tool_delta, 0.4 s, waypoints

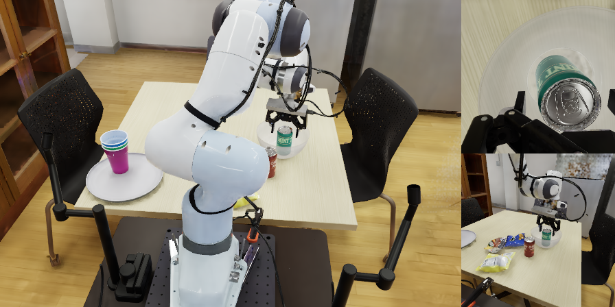R 200 834 1238, -2 100 -1, -95 -1 31, 87. Camera 919, 0 60 80, 100 0 0

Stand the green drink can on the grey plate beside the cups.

R499498504501499500460
